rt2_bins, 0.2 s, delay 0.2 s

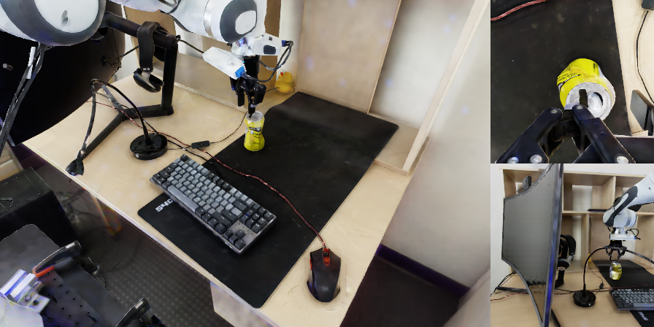R 742 0 153, 0 3 -100, 30 95 3, 48. Camera 86 -467 633, 61 44 -66, 58 -82 -1

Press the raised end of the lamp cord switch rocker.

0 114 142 125 128 129 171 255
